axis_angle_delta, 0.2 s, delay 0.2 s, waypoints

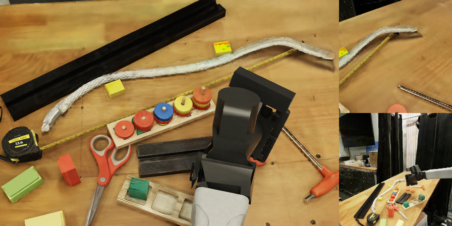R 569 -110 66, 79 -37 -48, -44 -90 -3, 48. Camera 150 -1 777, 52 5 -85, 9 -100 0

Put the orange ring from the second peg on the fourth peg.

position: -0.4 -0.1 -2.5; rotation: -0.11 0.95 0.31 3.2; gripper: 4.9
